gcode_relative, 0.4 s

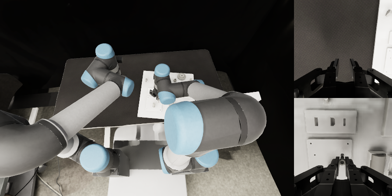R 373 -77 69, 0 0 -100, -14 -99 0, 12. L 429 179 181, 9 -1 -100, -9 -100 0, 23. Camera -96 3 949, 47 0 -88, -4 -100 -2

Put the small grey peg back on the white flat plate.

T1 G91 G1 X26.1 Y-30.5 Z0.0 A0.0 B0.0 C0.0 S0.0
T2 G91 G1 X0.0 Y0.0 Z0.0 A0.0 B0.0 C0.0 S22.6
